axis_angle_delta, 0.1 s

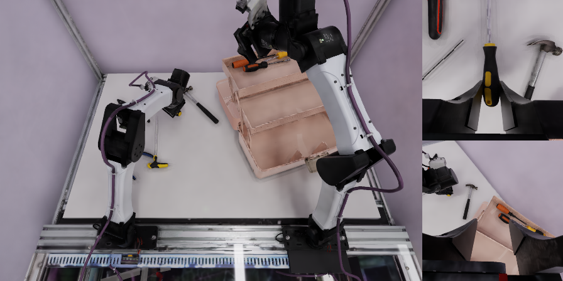R 451 -75 420, 72 58 -39, 70 -64 34, 59. L 497 191 57, 48 34 -81, 78 -58 22, 29. Camera -126 11 858, 51 2 -86, 1 -100 -2

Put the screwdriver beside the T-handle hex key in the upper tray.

right position: -6.5 3.8 -1.1; rotation: 0.60 0.77 -0.23 29.8; gripper: 5.9
left position: -4.1 -3.6 9.4; rotation: -0.74 -0.64 -0.22 21.4; gripper: 0.0
